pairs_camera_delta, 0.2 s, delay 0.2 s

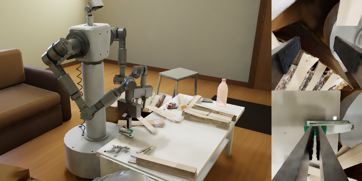R -44 238 1786, 0 94 34, -76 -22 61, 3. L 35 129 2154, -11 91 40, -90 8 -43, 55. Camera 912, 0 -94 -34

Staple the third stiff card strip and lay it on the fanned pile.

R: position x=-2 y=+4 z=+0 rotation rx=+0.2 ry=+0.0 rz=+0.0 grip=-1 | L: position x=+110 y=-24 z=+84 rotation rx=-2.4 ry=-7.9 rz=+0.3 grip=-1
